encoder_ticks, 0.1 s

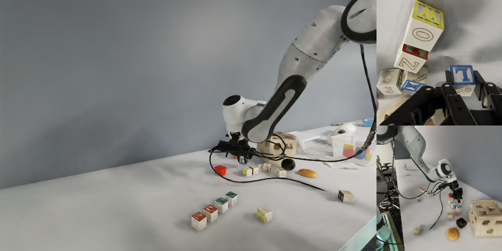R joints 9 17 -19 -123 -42 144 105, 584 -172 41, 10 -50 -86, 98 19 1, 30. Camera 142 590 372, 73 -66 -19, -67 -74 1
2151,2247,1831,651,1566,3686,3245,30

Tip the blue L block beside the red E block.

2156,2209,1832,646,1576,3649,3225,0
